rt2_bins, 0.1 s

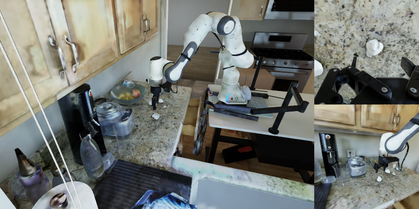R 512 318 101, 0 0 -100, -3 100 0, 88. Camera 275 1339 751, 19 -84 -52, -98 -22 0

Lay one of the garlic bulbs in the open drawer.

0 128 128 119 127 128 134 22
